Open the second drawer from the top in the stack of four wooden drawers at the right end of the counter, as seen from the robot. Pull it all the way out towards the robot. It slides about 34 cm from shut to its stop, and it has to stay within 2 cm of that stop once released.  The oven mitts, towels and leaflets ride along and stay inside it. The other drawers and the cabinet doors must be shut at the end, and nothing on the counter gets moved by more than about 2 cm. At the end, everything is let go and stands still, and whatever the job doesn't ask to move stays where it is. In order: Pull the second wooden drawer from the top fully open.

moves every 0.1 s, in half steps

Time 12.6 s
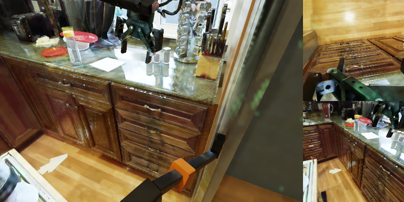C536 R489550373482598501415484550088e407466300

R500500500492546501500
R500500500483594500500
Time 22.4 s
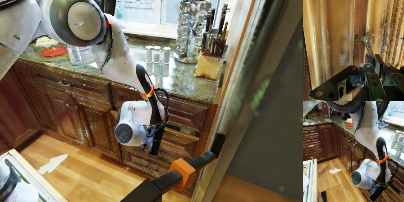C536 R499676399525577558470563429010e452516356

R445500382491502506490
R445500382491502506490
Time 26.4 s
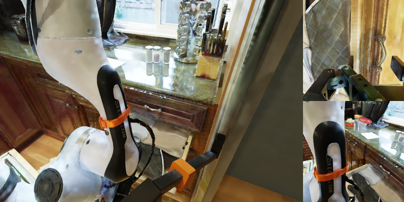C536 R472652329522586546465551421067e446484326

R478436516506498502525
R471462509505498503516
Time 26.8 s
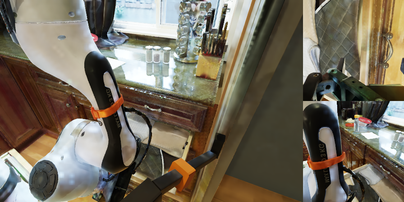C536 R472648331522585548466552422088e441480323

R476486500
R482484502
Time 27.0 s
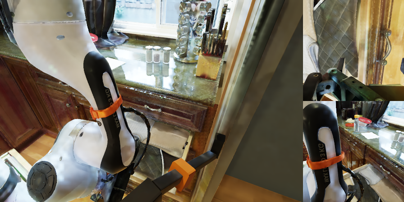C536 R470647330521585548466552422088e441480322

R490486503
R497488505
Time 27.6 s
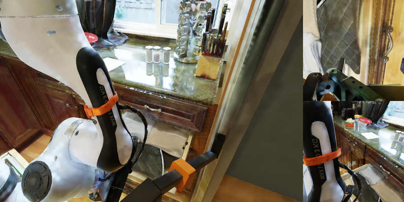C536 R469645331521585549466553423088e438478321

R500504500
R500504500
R500504500
R500504500
R500504500
R501504498
R501504498
R501504498
R501504498
R501504498
R501504498
R503504500
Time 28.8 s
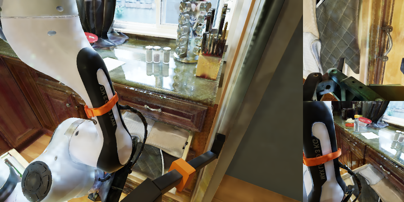C536 R469645331520585549466553422088e439478321

R503502500
R504502501
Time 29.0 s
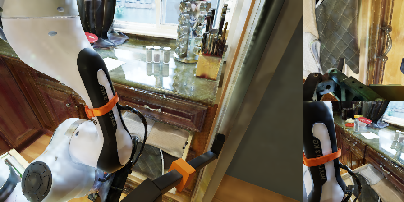C536 R469646330520585549466553422088e439478321

R503500502
hold
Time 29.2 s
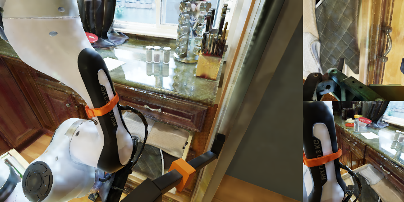C536 R469646331520585549466553422088e439478321

hold
hold
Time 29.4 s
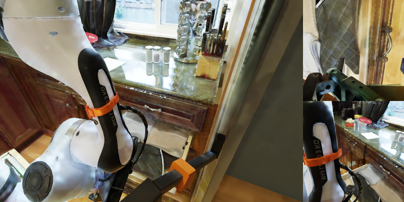C536 R469646331520585549466553422088e439478321

done
